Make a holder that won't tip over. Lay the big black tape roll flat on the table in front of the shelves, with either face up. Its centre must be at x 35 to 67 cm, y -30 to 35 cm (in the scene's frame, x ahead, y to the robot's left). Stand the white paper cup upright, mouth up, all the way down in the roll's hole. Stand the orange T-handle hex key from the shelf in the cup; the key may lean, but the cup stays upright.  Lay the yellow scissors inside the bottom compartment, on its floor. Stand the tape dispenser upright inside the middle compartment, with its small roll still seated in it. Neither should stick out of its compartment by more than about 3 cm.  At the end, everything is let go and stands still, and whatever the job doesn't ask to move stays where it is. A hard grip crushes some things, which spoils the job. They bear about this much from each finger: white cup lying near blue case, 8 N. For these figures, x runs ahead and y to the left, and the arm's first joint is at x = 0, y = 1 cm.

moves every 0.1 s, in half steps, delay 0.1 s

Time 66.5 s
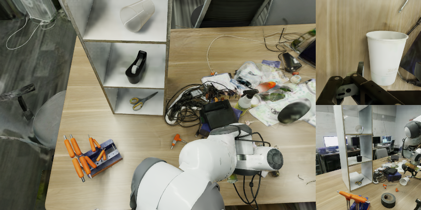C563 R586762313488596524488474596080e508627260

R526508515
R524508511
R517508507
R509506504
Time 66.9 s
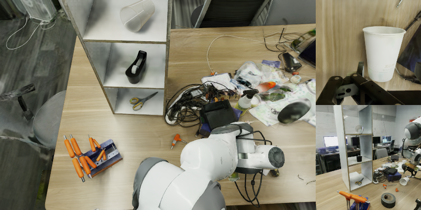C563 R589762315489596525489474596080e509628260

R503504502
hold
R497498498
R497496498
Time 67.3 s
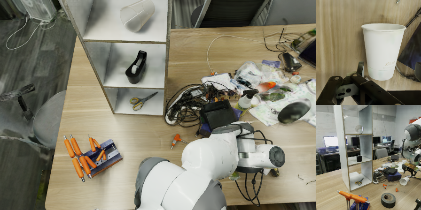C563 R589763316489596525490474596080e509630261

R498496496
R498496496
R498496496
R498496496
R498496496
R498496496
R497496498
R497496498
